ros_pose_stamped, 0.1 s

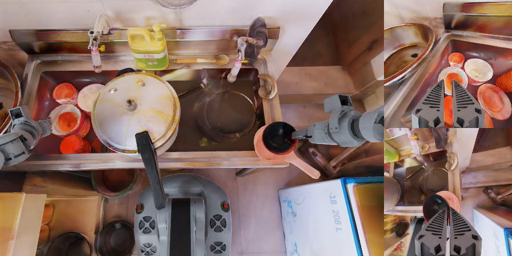R 533 -412 454, 19 18 -96, -3 -98 -19, 5. L 654 570 304, 54 30 -79, 38 -92 -9, 24. Camera 325 -49 1186, 31 0 -95, -1 -100 0
right_pose: {position: {x: 0.5334, y: -0.4123, z: 0.4543}, orientation: {x: -0.991, y: 0.022, z: -0.095, w: 0.094}}
right_gripper: {position: 0.0047}
left_pose: {position: {x: 0.6541, y: 0.5700, z: 0.3040}, orientation: {x: -0.931, y: -0.168, z: -0.307, w: 0.104}}
left_gripper: {position: 0.0235}

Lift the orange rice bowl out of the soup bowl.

right_pose: {position: {x: 0.5303, y: -0.4170, z: 0.4416}, orientation: {x: -0.991, y: 0.032, z: -0.086, w: 0.095}}
right_gripper: {position: 0.0000}
left_pose: {position: {x: 0.6506, y: 0.6010, z: 0.2420}, orientation: {x: -0.931, y: -0.189, z: -0.288, w: 0.118}}
left_gripper: {position: 0.0242}
